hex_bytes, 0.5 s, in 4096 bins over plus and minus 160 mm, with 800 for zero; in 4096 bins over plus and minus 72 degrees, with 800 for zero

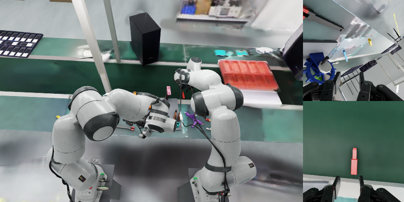R 301 1117 794, -2 100 -1, 100 2 5, 38. L -143 1008 487, -85 41 32, -51 -56 -65, 39. Camera 1185, 2 85 53, 100 -2 0

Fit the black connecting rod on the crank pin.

8048058018028028029348D387F97F7CDBF57DB909
